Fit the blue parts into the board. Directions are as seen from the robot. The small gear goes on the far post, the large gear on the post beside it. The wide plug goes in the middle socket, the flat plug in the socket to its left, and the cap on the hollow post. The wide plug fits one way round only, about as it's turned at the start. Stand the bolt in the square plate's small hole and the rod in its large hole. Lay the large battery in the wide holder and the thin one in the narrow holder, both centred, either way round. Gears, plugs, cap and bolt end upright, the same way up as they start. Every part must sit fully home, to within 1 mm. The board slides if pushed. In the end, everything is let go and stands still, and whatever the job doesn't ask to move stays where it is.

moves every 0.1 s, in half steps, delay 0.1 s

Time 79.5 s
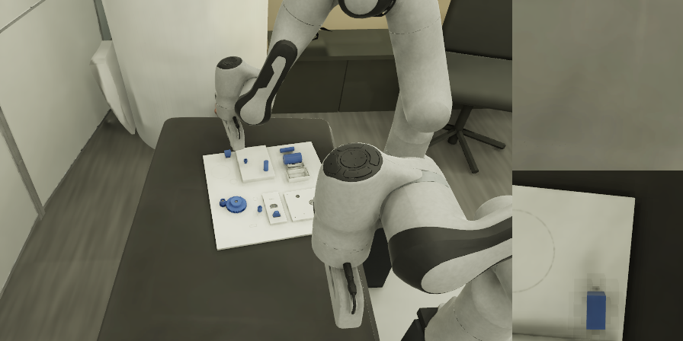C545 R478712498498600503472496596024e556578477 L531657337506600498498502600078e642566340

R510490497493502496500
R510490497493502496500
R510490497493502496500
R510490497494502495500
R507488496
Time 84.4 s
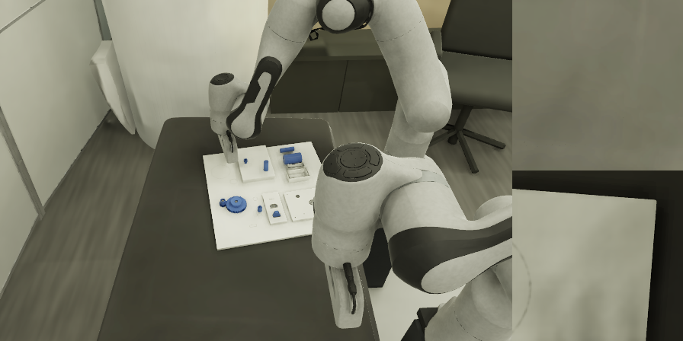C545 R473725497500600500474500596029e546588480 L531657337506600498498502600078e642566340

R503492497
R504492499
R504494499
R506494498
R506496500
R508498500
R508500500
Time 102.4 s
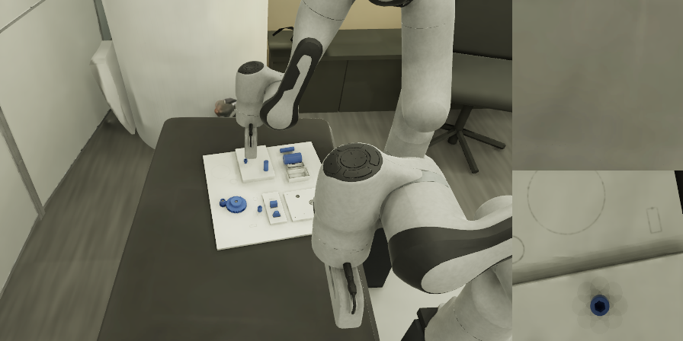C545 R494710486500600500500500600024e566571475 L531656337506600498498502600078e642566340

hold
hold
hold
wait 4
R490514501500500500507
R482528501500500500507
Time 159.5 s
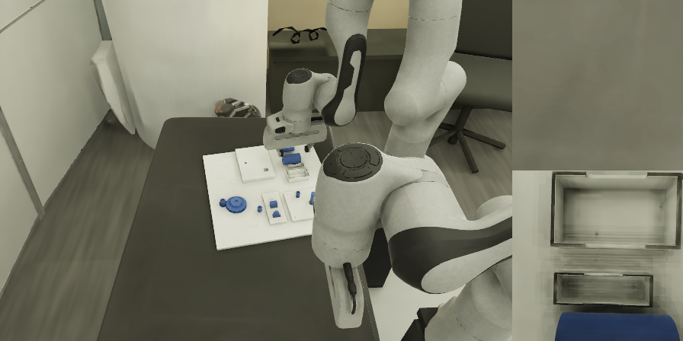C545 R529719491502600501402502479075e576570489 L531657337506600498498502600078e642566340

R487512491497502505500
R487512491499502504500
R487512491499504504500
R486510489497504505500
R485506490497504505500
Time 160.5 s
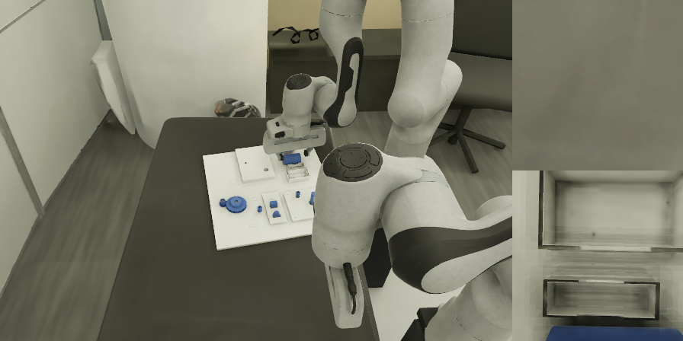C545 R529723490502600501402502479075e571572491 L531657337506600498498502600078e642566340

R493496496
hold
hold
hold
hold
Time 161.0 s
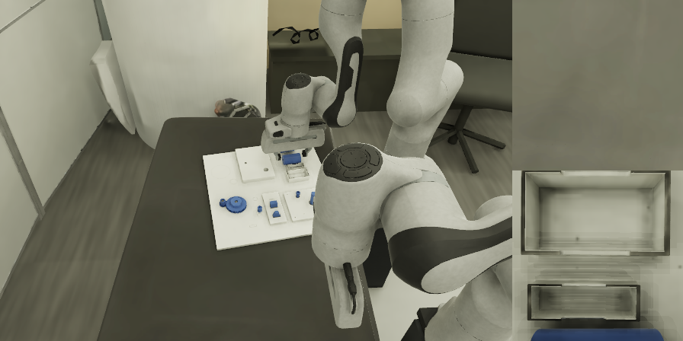C545 R527722490500600500402500481075e572572492 L531657337506600498498502600078e642566340

hold
hold
hold
hold
R502500499500498500477
R502500499500498500477
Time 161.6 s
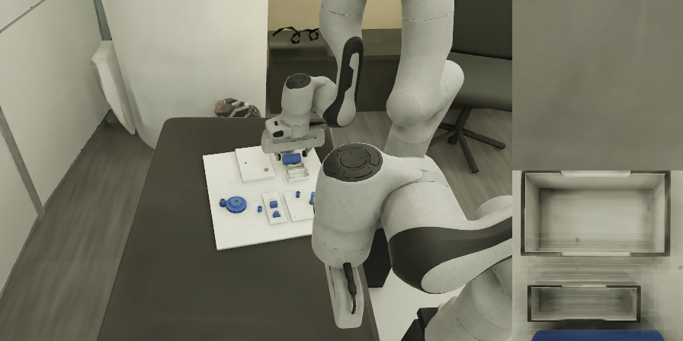C545 R527722489500600500402500481070e572573492 L531657337506600498498502600078e642566340

R502500499500498500487
hold
R502500499500498500495
R502500499500498500495
R502500499500498500505
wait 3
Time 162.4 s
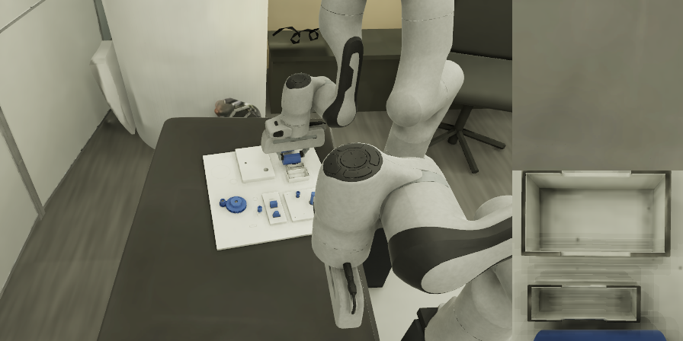C545 R527722489500600500402500480057e572573492 L531657337506600498498502600078e642566340

R502492499500500500490
R502482499
R504462499
R504442499501504498490
R516420491507504494490
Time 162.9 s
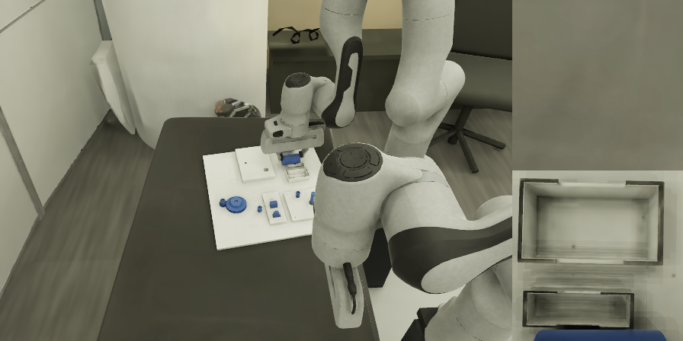C545 R526721488499600497402499479057e574572491 L531657337506600498498502600078e642566340

R532404480512502490490
R548416473515502487490
R560434470517500487490e572450291
R562452471517500487490e564466312
R555464473516500489490e557478346
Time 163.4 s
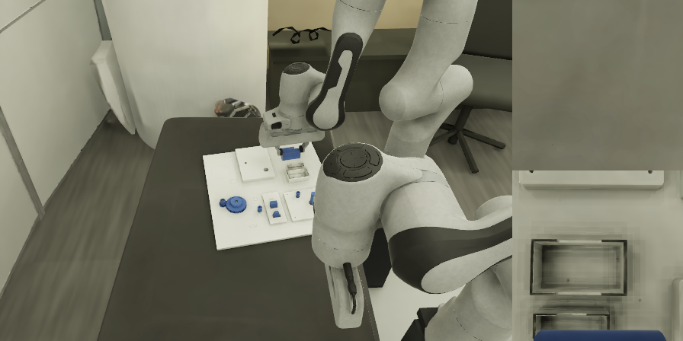C545 R526710482502600495402501480057e583564476 L531657337506600498498502600078e642566340

R541472484514502492490
R530482489511502495490
R524488491508504493490
R523494487505504494490
R523496485505504494490
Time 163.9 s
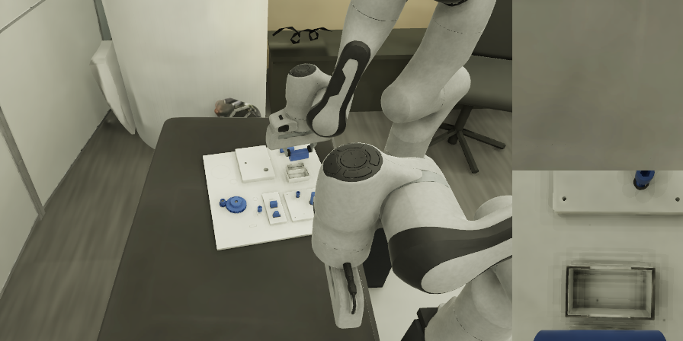C545 R531707478505600500402505479057e588562461 L531657337506600498498502600078e642566340

R522496483505504494490
R520494484505504494490
R517492489505504494490
R515492494505506496490
R514490498507506496490
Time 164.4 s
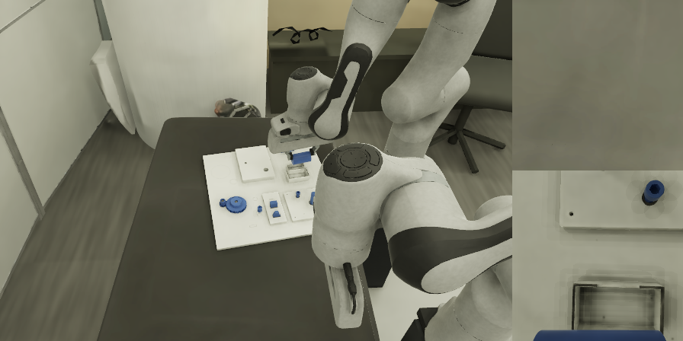C545 R533708476506600499403506478057e588562460 L531657337506600498498502600078e642566340

R513490500507506496490
R513490500507506496490
R513490500507506496490
R509490503508506498490
R507490504506504500490
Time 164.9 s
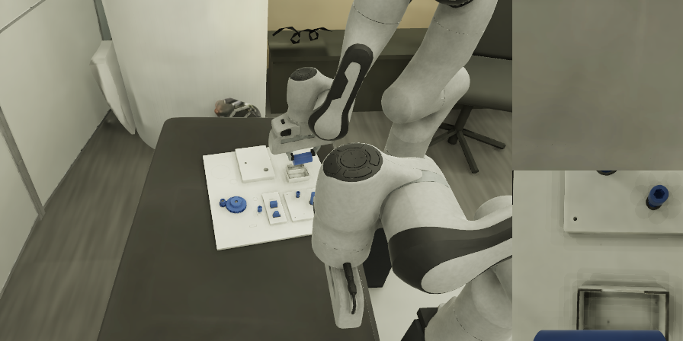C545 R534708475508600500402507479057e589562459 L531657337506600498498502600078e642566340

R503494503
hold
hold
hold
R499504496
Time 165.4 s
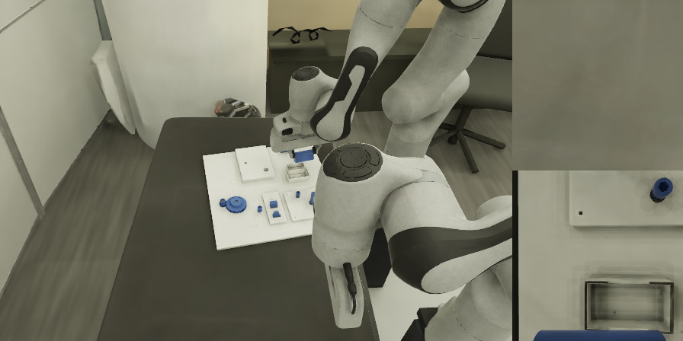C545 R535707476507600503402508481057e591562455 L531657337506600498498502600078e642566340

R499504496
R499504496
R499504496
R499504496
R499504496
R499504496
R499504496
R499504496
R497502497
hold
R496500501
R494498502
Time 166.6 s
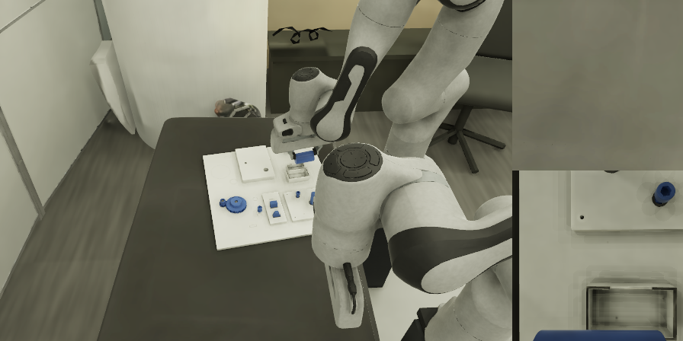C545 R535707475508600502402508481057e591562456 L531657337506600498498502600078e642566340

R494498502
R494498502
R490514495
R486528487
R486528487
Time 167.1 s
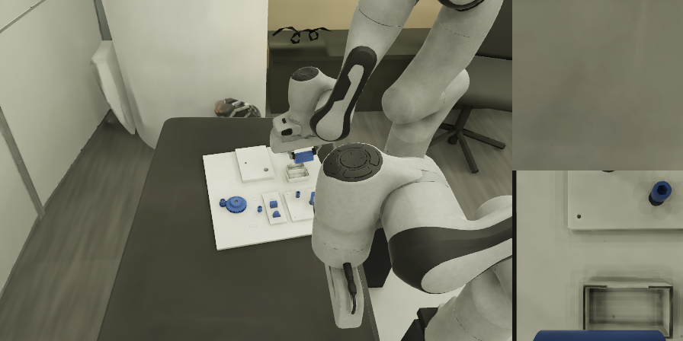C545 R534707475508600502402508481057e591562456 L531657337506600498498502600078e642566340

R485534486
R485534486492504502490
R486532489494504502490e459522623
R489532491494504502490e462524605
R491530490494504500490
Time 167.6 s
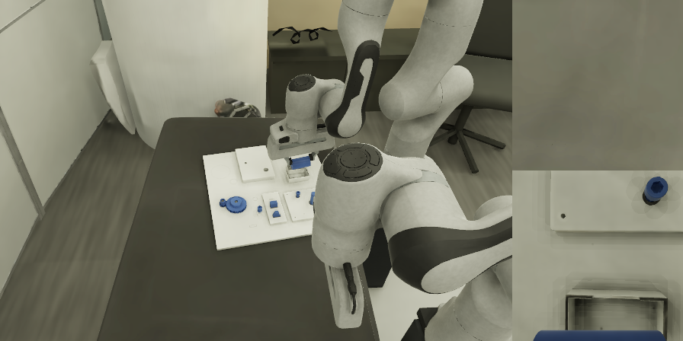C545 R532712474507600504402508480057e584564473 L531657337506600498498502600078e642566340

R493522490
R491514492
R493510496
R493508498
R494506500
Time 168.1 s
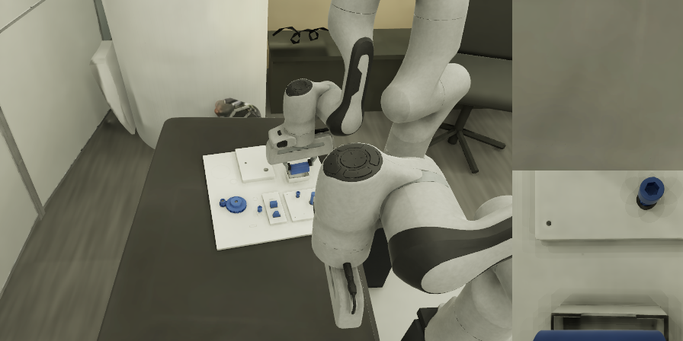C545 R532716472508600500402508482057e579567483 L531657337506600498498502600078e642566340

R494506500
R494504500
R494504502
R494504502
R494502502
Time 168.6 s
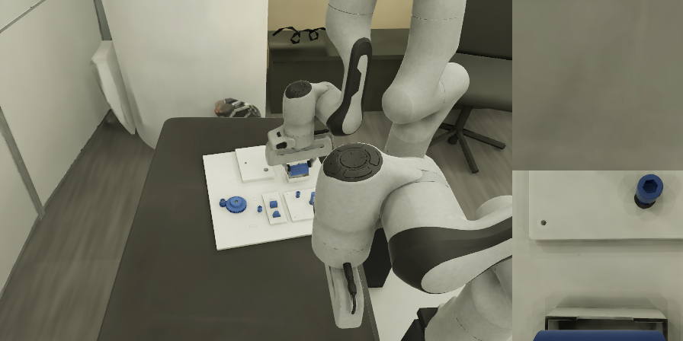C545 R531717472508600500402508482057e577568484 L531657337506600498498502600078e642566340

R496502501
R496500501
R496500501
hold
R494500500
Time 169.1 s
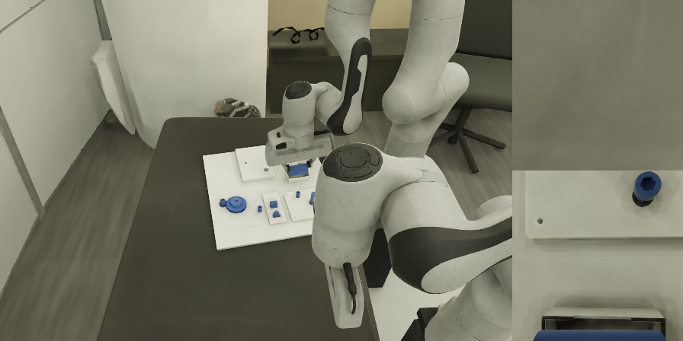C545 R531718472508600501402508482057e577568485 L531657337506600498498502600078e642566340

R492502500
R489504499
R489506499501498502490
R489508499500498506490
R487510500499500511490
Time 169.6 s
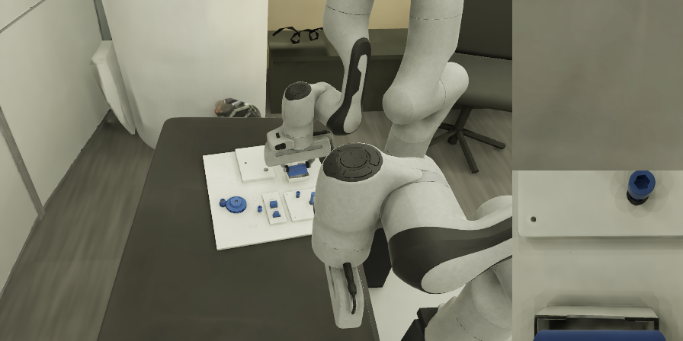C545 R530718472507600502402507481057e576569486 L531657337506600498498502600078e642566340

R489510497496500516490
R489510497494500521490
R489508497494500521490
R489508497493500519490
R489508497494500516490
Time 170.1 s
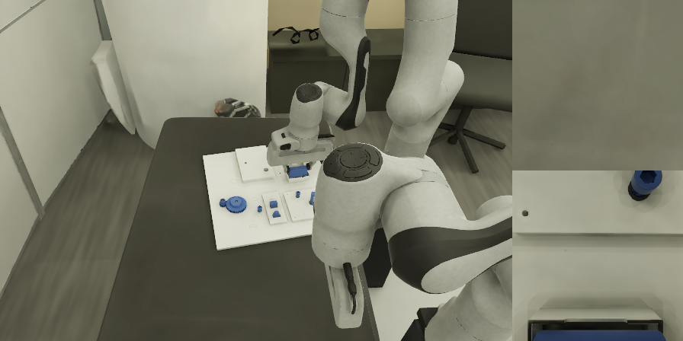C545 R531720472497600501402497481057e572571488 L531657337506600498498502600078e642566340

R489508499496500514490
R487506500497500509490
R487506498497500505490
R487504498
R500500500500500500490
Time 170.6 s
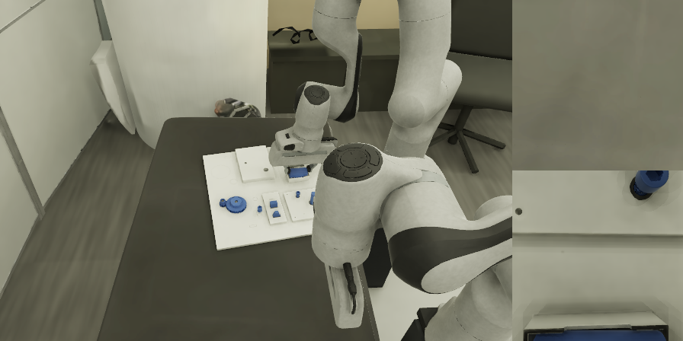C545 R531722472491600499402491481057e569574490 L531657337506600498498502600078e642566340

hold
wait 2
R500500500500500500516
R500500500500500500516
R500500500500500500514
hold
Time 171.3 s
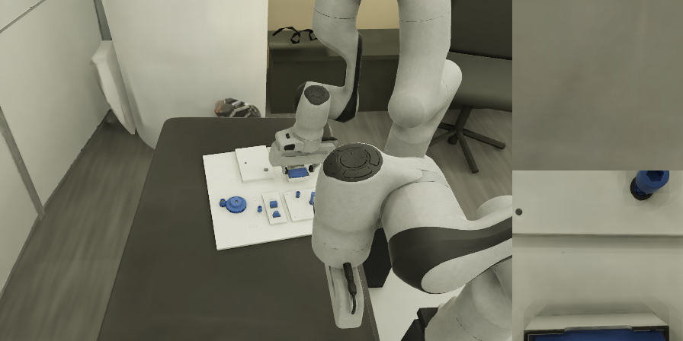C545 R531722472491600499402491481073e569574490 L531657337506600498498502600078e642566340

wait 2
R498494501
R498490501
R498486501
R498482501
R500474500
R504468499
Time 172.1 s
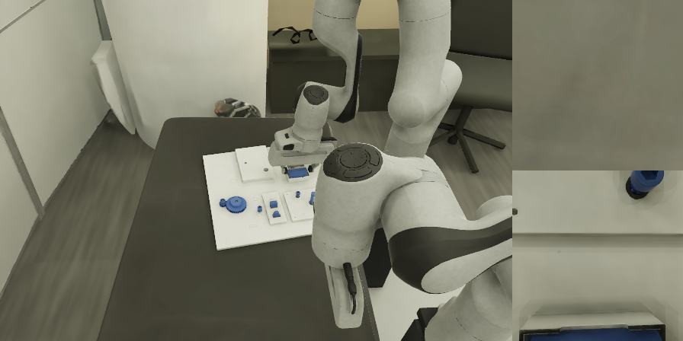C545 R531722472491600499402491482073e569574490 L531656337506600498498502600078e642566340

R505452511
R504436522502496499500
R501432552504496499500
R502432577506494498500e604442436
R503440582506494500500e592452446
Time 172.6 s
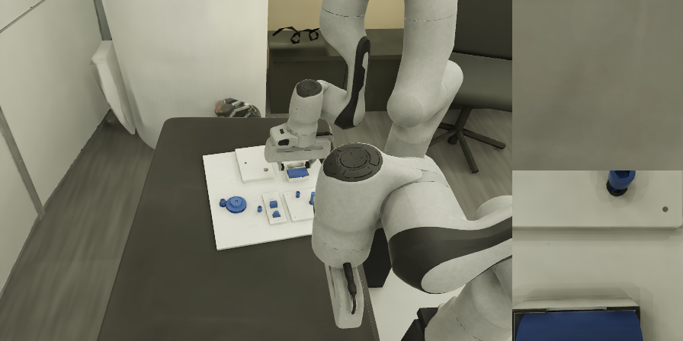C545 R528718474494600496402493482073e574570488 L531656337506600498498502600078e642566340

R508454604508494498500e577464465
R512468613509494495500
R511480614508496493500
R510488578507498494500
R501494568507498494500
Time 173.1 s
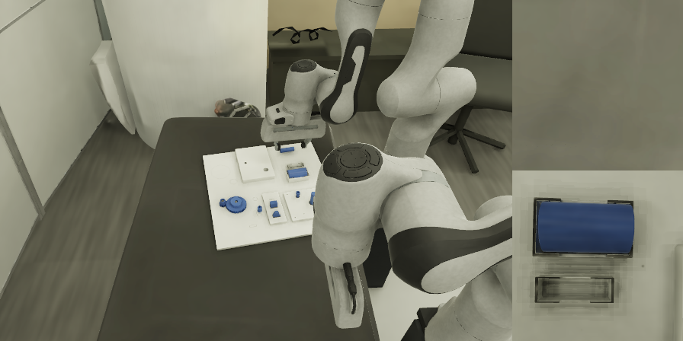C545 R526711491494600497402494480073e584566487 L531656337506600498498502600078e642566340

R494496558505496494500
R492500557504494493500
R493502554502494493500
R496504543499496496500
R496508535
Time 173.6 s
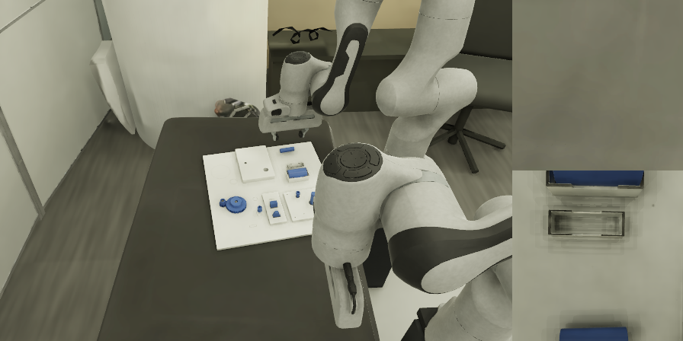C545 R524710501497600501402498479073e586566488 L531656337506600498498502600078e642566340

R498510528497496497500
R500510527499496496500
R499510525499494496500
R497508526499494496500
R497508526499494496500
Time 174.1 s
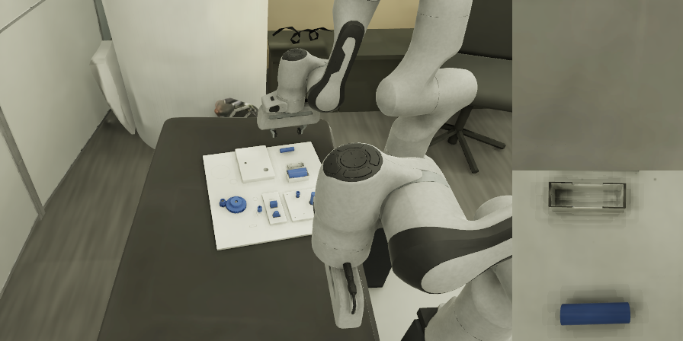C545 R524711506498600500402499480073e586567492 L531656337506600498498502600078e642566340

R499508523499494498500
R499506517499494498500
R501506512499494498500
R502504508501494498500
R504504507501494498500
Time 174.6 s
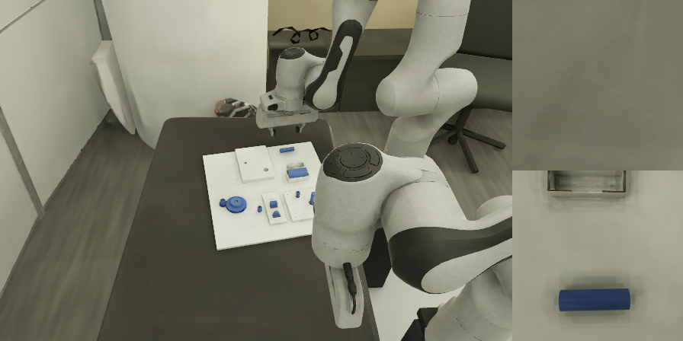C545 R523712508499600500402499479073e586568494 L531656337506600498498502600078e642566340

R504504507501494498500e503504510
R502502506
hold
hold
hold
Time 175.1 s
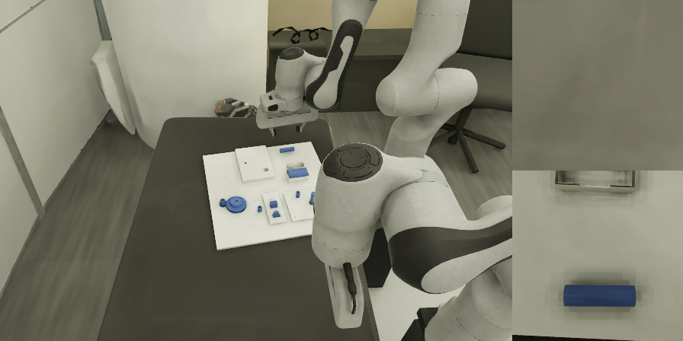C545 R523712509500600500403500477073e586569495 L531656337506600498498502600078e642566340

hold
hold
hold
hold
hold
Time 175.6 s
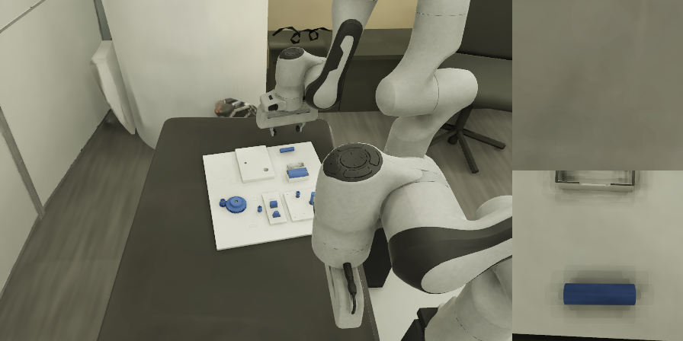C545 R523712509500600500403500477073e586569495 L531656337506600498498502600078e642566340

hold
R502508493
R505518488
R506526484
R504532478
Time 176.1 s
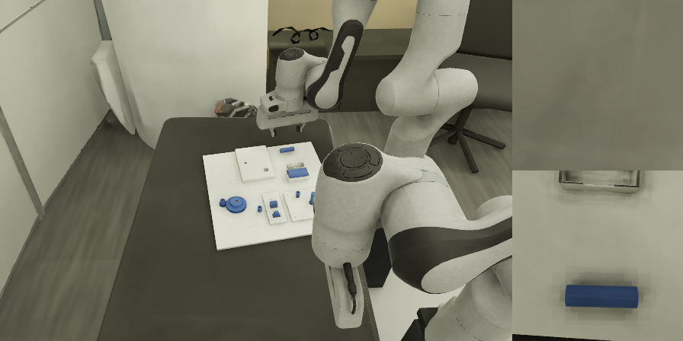C545 R524713509501600501403501475073e586569496 L531656337506600498498502600078e642566340

R497534476497506503500
R493534475497506505500
R491534478497506505500
R490534480499506504500
R489524484499506504500
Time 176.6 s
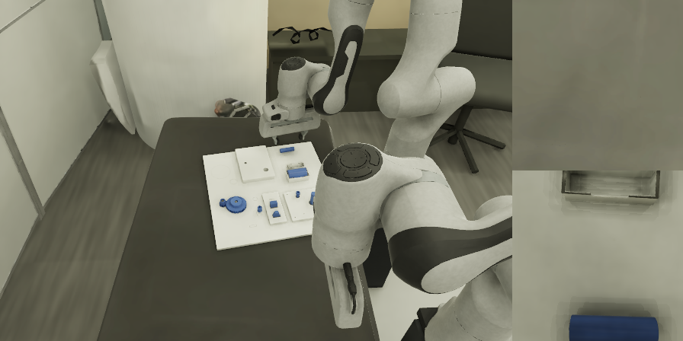C545 R526719506502600500403502475073e582572501 L531656337506600498498502600078e642566340

R486520489499506504500
R487518491500504506500
R488514493500504506500
R489516491499504504500
R487516491499504504500
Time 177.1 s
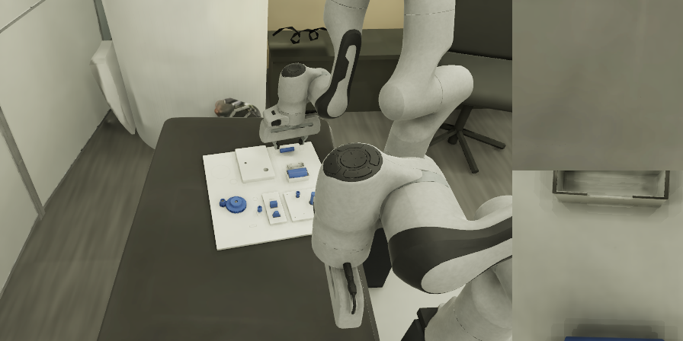C545 R526723505502600500403502476073e579575503 L531656337506600498498502600078e642566340

R487514491499504504500
R486512494499504504500
R486508494499504504500
R486506494500506506500
R488502493500506506500
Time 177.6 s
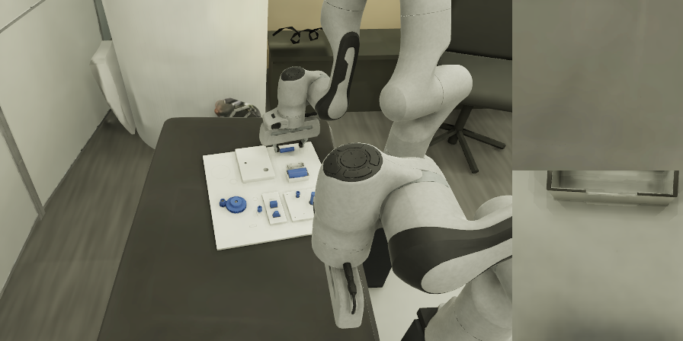C545 R526726504502600500403502475073e576577505 L531656337506600498498502600078e642566340

R488500493500504506500
R488498495499504504500
R488498495501504504500
R488498495501504504500
R488498495
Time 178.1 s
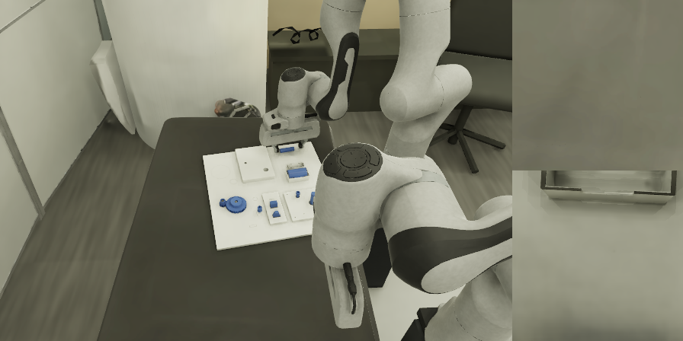C545 R526726504501600500403501476073e576578505 L531656337506600498498502600078e642566340

R493498496
R496498499
hold
hold
hold
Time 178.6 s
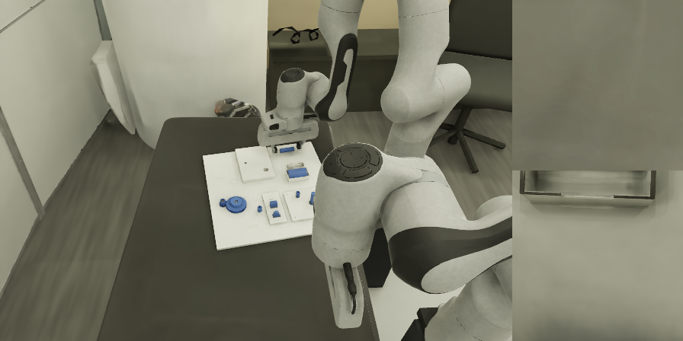C545 R524726503500600500403500477073e574578504 L531656337506600498498502600078e642566340

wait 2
R502498499500500500471
R502498499500500500471
R502498499500500500486
hold
R502498501500500500495
R502498501500500500495
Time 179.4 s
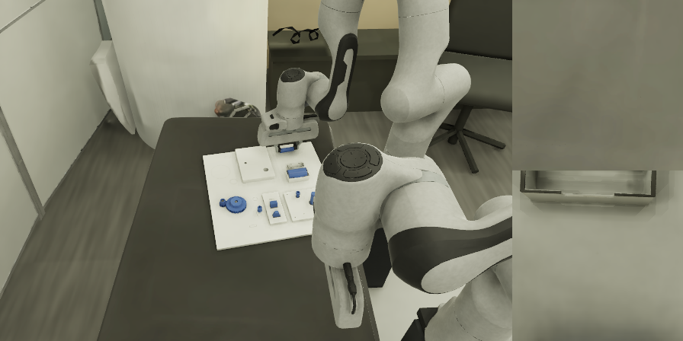C545 R524726503500600500403500477049e575578504 L531656337506600498498502600078e642566340

R502498501500500500505
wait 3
R502488501500500500490
R502478499
R505458496
R508438493501500496490
R527424471503500491490
R544418452507500488490
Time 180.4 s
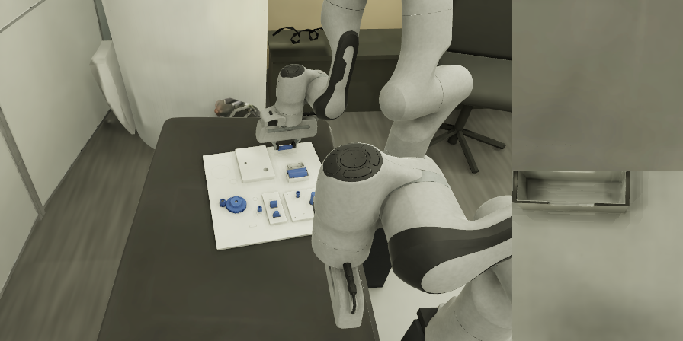C545 R523722502498600497402498479049e578575502 L531656337506600498498502600078e642566340

R558436441509500487490
R565456443511500486490
R562476455509500487490
R551486466507500490490
R536492481504500493490
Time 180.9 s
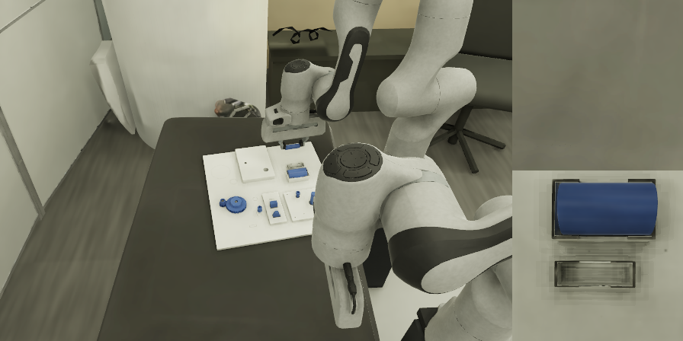C545 R528713492502600499402502481049e584566487 L531656337506600498498502600078e642566340

R528496488504500493490
R522498491502500493490
R522500489502500493490
R521502486503500495490
R521502486503500495490
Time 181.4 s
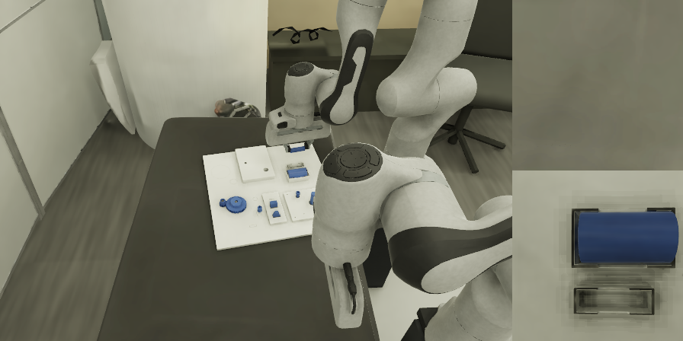C545 R532713488505600500402505481049e585565483 L531656337506600498498502600078e642566340

R518500484505500494490
R513498488505500494490
R509498489
R507496494
R507496494
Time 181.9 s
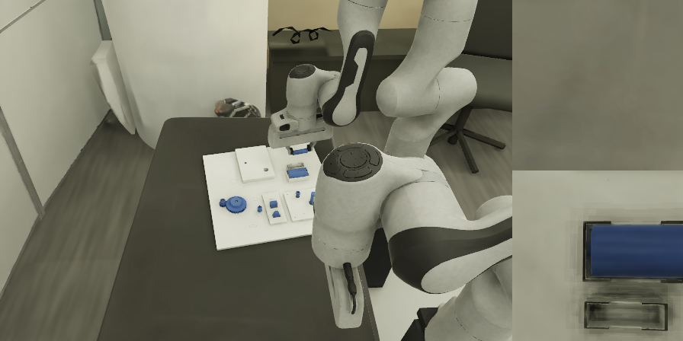C545 R533713487506600499402506480049e585565482 L531656337506600498498502600078e642566340

R507496496
R507496496
R507496496
R506496498
R502496501
hold
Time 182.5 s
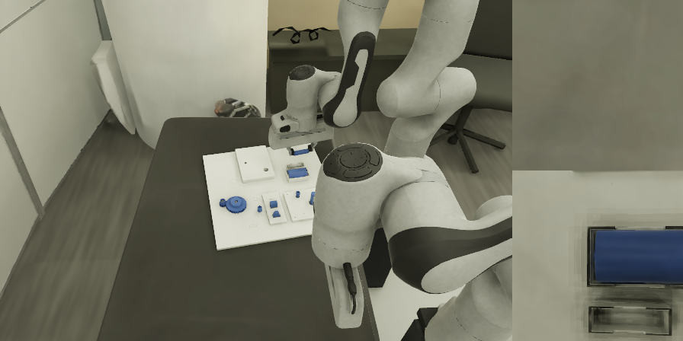C545 R534713486507600501402507481049e585564480 L531656337506600498498502600078e642566340

hold
hold
hold
hold
hold
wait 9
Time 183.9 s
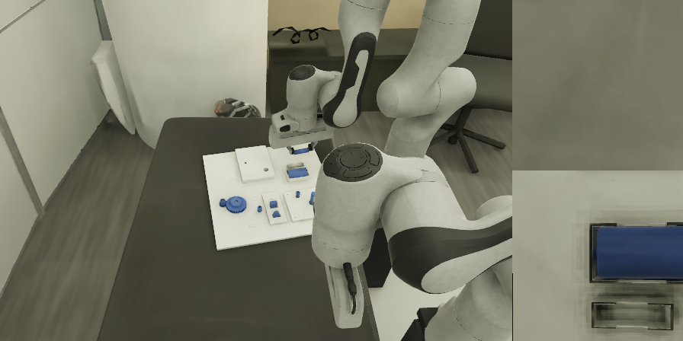C545 R534712486508600503402508481049e585564478 L531656337506600498498502600078e642566340

hold
hold
R493518492
R490530486
R488530487
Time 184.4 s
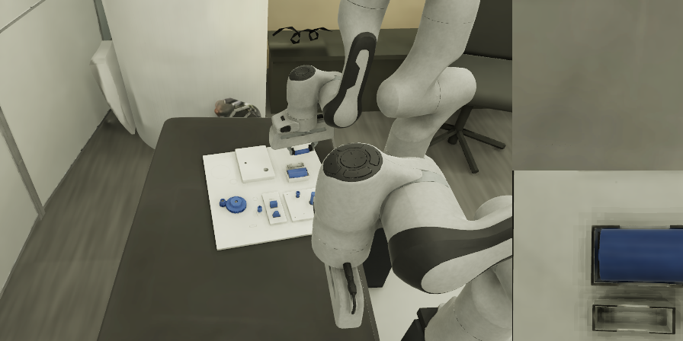C545 R535713486508600503402508480049e584565480 L531656337506600498498502600078e642566340

R480536483496504501490
R477534484
R478530488
R478528490
R479524492
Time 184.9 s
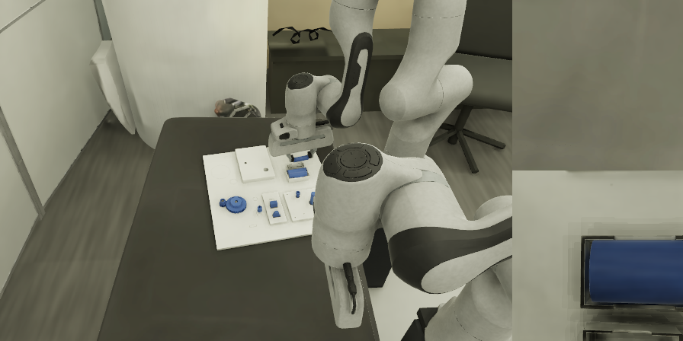C545 R534719484509600500402509480049e580569490 L531656337506600498498502600078e642566340

R482518495
R482514497
R483512499
R484510501
R484510501
